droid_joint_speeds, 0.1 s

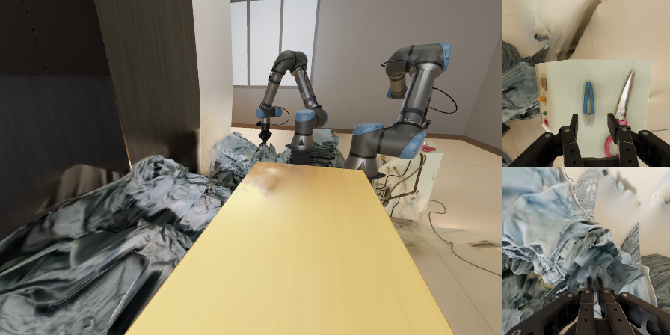R joints -162 -120 -125 -26 91 11, 25 -718 465, 0 1 -100, -99 -12 -1, 9. L joints 116 -127 -78 -62 89 -16, -715 35 634, -8 0 -100, -67 74 5, 48. Camera 874 908 975, -37 -85 -38, -91 40 0

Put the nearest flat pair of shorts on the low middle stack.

[-0.01, -0.02, 0.00, 0.02, 0.00, 0.00, 1.00, 0.00, 0.00, 0.00, 0.00, 0.00, 0.00, 0.45]
